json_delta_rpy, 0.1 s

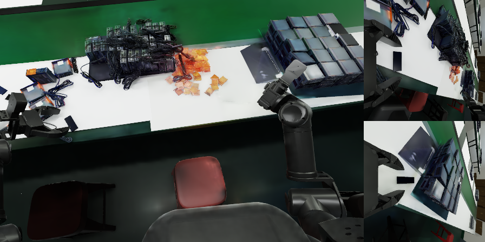R 533 -454 38, 43 -58 -70, -80 -60 0, 65. L 537 425 36, 35 -63 -70, -87 -49 0, 90. Camera 140 24 734, 42 -6 -91, -15 -99 0

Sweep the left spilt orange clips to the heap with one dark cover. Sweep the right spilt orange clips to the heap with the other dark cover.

{"right": {"position": {"x": -0.4, "y": 1.4, "z": 1.8}, "grip": 1.00}, "left": {"position": {"x": 0.1, "y": 1.0, "z": 0.7}, "grip": 1.00}}
